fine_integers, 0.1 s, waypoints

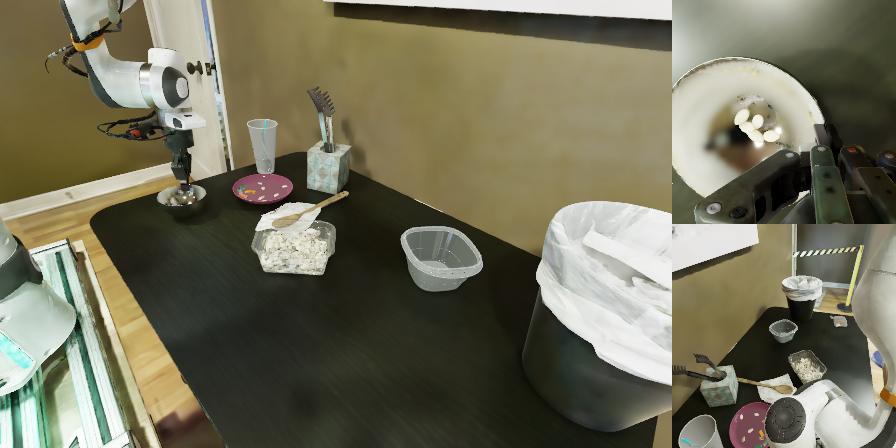R 370 405 58, -9 -12 -99, 50 86 -15, 3. Camera 137 -496 519, 56 61 -56, 76 -65 5
36994,40519,5824,-8007,-29752,2196,342

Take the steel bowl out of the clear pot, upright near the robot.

38521,42132,6415,-7936,-29964,1966,0
